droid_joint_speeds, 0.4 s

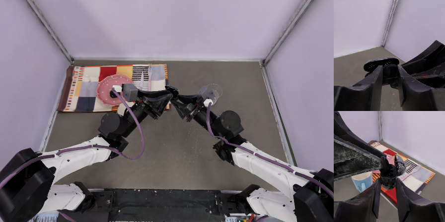R joints 33 77 33 53 -16 1, 328 -37 267, 64 75 15, 76 -65 1, 25. L joints -40 86 37 68 6 -22, 331 -2 295, 67 -68 31, -74 -58 32, 26. Camera 12 -10 801, 45 1 -89, 1 -100 0

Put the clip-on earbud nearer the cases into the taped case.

[0.00, 0.00, 0.00, 0.00, 0.00, 0.00, 0.89, 0.01, 0.05, 0.04, 0.03, 0.01, 0.01, 0.89]
